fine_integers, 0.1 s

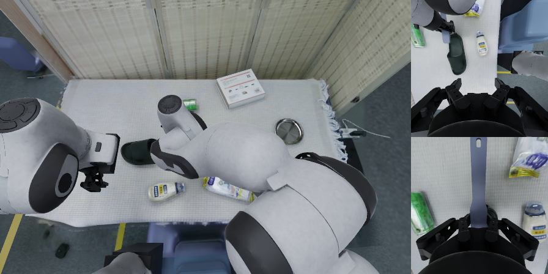R 494 67 84, 3 0 -100, -100 4 -3, 32. L 326 255 307, -2 1 -100, -100 0 2, 85. Camera 187 -24 903, 38 -2 -93, 0 -100 2
49408,6694,8362,-21617,22514,-266,3210,32577,25480,30662,22199,-22140,-284,8494

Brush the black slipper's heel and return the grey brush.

48928,1569,9867,-21818,22654,86,5,32574,25480,30659,22198,-22139,-285,8493
